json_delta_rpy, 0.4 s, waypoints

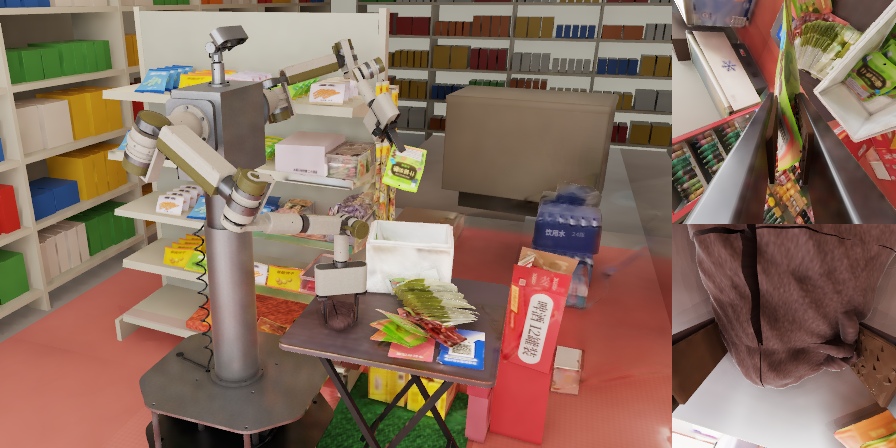R 444 -138 22, 0 0 -100, 85 52 0, 81. L 527 172 464, 60 -40 -69, -50 48 -72, 10. Camera 990 -1678 909, -32 88 -34, 94 34 0

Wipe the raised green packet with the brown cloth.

{"right": {"position": {"x": 0.0, "y": 0.0, "z": -0.1}, "rotation": {"roll": 0.6, "pitch": -0.5, "yaw": -0.3}, "grip": 0.90}, "left": {"position": {"x": 1.2, "y": 2.2, "z": -0.6}, "rotation": {"roll": 3.1, "pitch": -1.8, "yaw": -2.8}, "grip": 0.06}}
